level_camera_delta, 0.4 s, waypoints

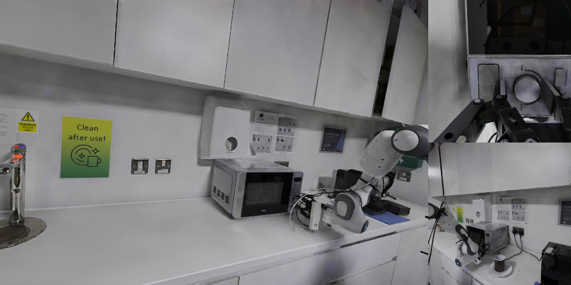R 521 399 1152, -57 6 82, -3 -100 5, 46. Camera 484, 1 10 99, 99 -12 0

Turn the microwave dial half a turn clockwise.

R501497497502500500501
